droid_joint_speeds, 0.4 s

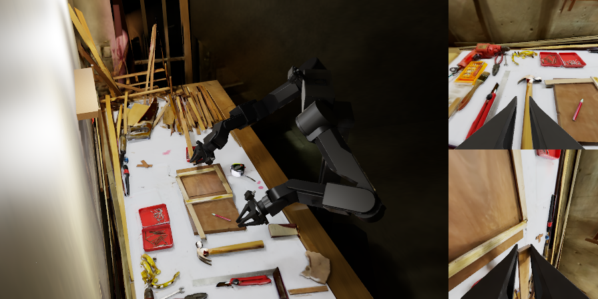R joints -47 9 62 -82 9 39 57, 516 52 101, 68 21 -71, 67 22 71, 20. L joints -50 -55 17 130 61 47 -12, 252 475 161, 78 36 -50, 42 -91 1, 19. Camera 153 1562 1228, 12 -82 -56, -99 -14 0

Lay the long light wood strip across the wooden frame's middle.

[0.12, -0.42, 0.21, 0.03, 0.11, -0.03, 0.15, 1.00, 0.00, 0.00, 0.00, 0.00, 0.00, 0.00, 0.00, 0.80]
